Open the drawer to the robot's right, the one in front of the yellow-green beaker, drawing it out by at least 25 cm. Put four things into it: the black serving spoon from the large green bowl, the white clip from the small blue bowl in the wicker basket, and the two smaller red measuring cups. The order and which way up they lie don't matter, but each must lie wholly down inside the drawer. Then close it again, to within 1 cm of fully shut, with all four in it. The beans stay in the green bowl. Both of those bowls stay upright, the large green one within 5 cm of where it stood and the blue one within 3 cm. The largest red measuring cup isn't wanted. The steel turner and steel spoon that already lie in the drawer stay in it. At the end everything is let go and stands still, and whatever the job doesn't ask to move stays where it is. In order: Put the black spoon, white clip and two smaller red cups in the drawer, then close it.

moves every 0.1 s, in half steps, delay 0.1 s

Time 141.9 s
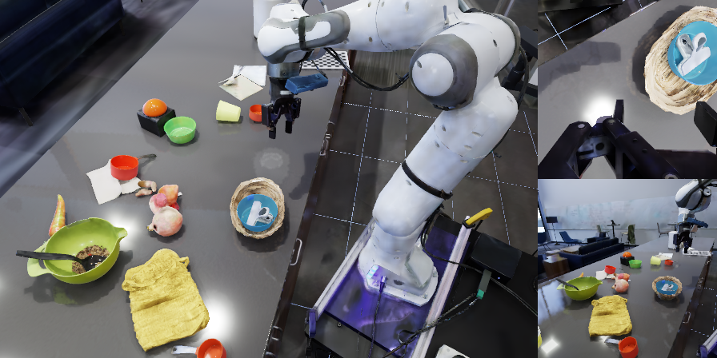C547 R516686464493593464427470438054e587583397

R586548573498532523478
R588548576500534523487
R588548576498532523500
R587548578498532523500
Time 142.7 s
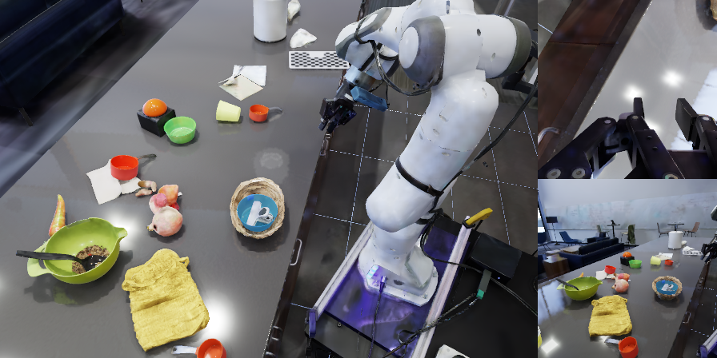C547 R554706495448583478420444479032e586586410

R585550582498532523500
R579560581500534523500
R574566578502534524500
R562582575506534524500
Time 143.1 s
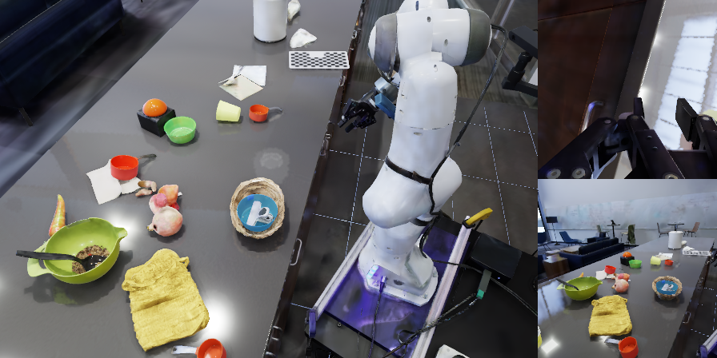C547 R572718510432573493427431499032e580594431

R554592575506536524500
R538598565507534522500
R530596558508530520500
R516574544508524513500
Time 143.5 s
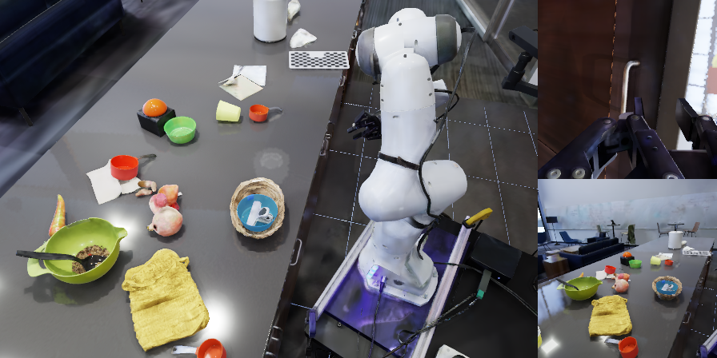C547 R582738523422561514440421513032e580607450

R509558533507518509500
R504522518504508506500
R501504509
R501494504
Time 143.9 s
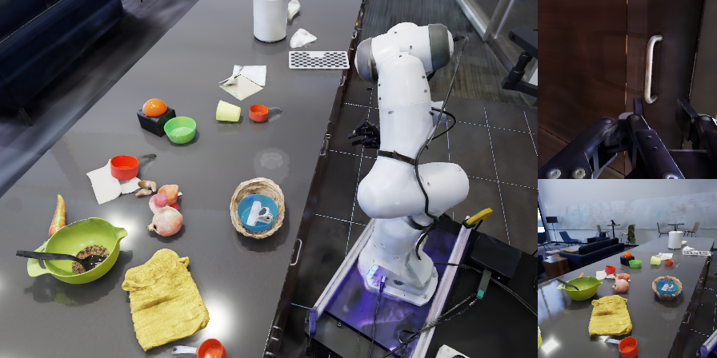C547 R583745527421557522445418515032e582615457

hold
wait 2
R482512504
R464524506
R438548512
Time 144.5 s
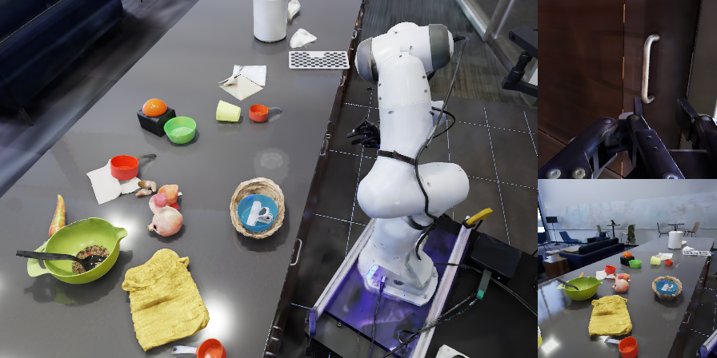C547 R579747528420557521445418515032e581616458

R424562515
R423562519
R429556519
R452538517
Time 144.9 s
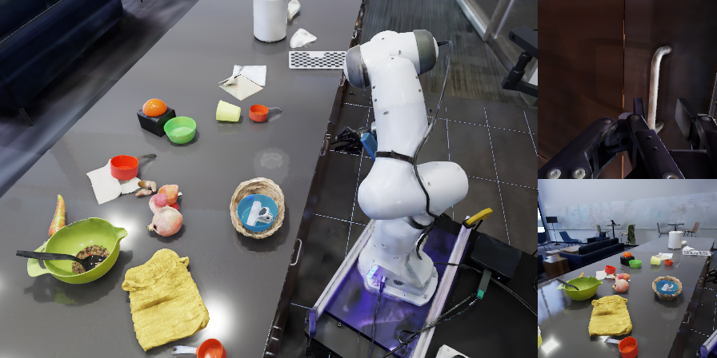C547 R564758530421557521445418515032e576622461

R467530514
R487514508501502498468
R496506505501502498468
R499502502500500500470
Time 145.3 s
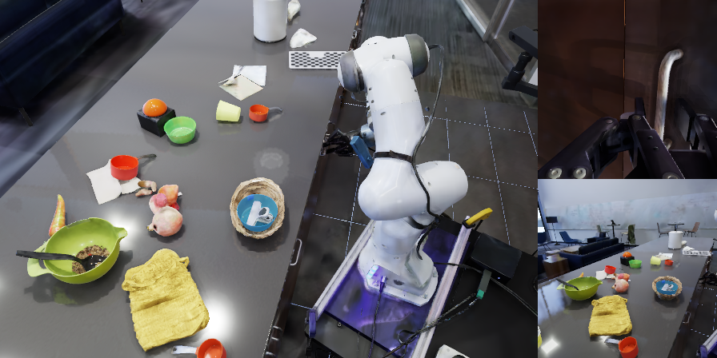C547 R560762532421558522444418515020e573625462

R500500500500500500480
R500502500500500500489
R500504500500500500490
R524504494500500500490
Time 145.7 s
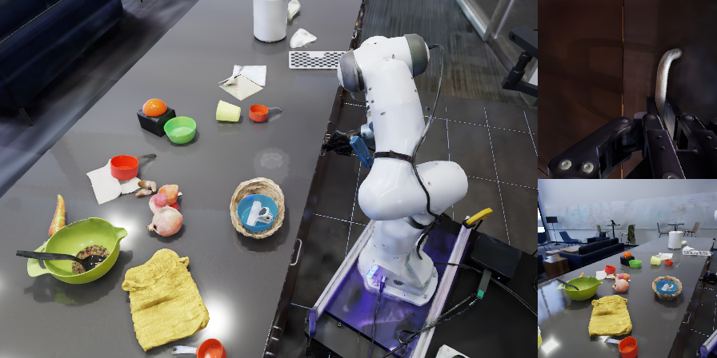C547 R559762532421557521445418515010e574625462

R545504486500500500490
R580504478
R599504474
R601504473
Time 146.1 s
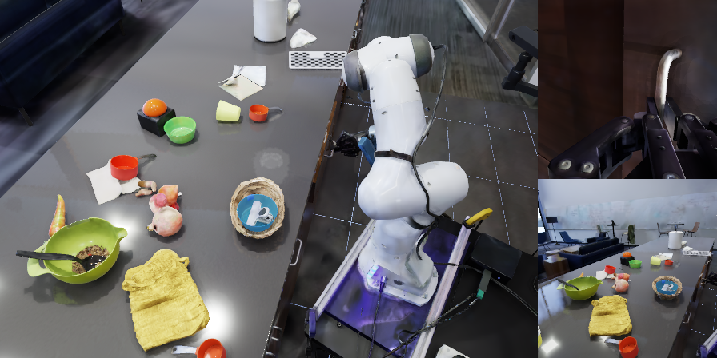C547 R572762529421557522445418515010e578625463

R594504474
R590504475
R590504475
R594504474
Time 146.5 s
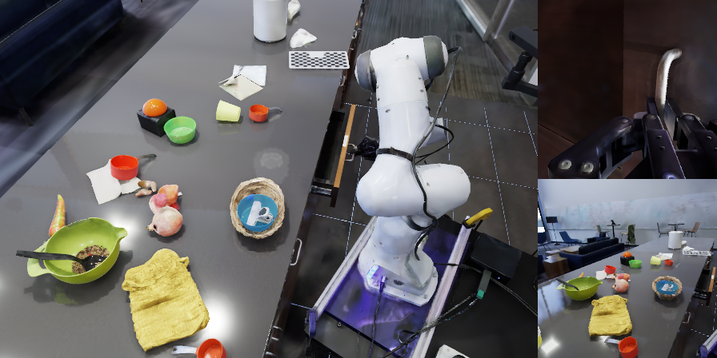C547 R591762523421557522445418515010e587627464

R595504472
R594504474
R592504474
R590502475
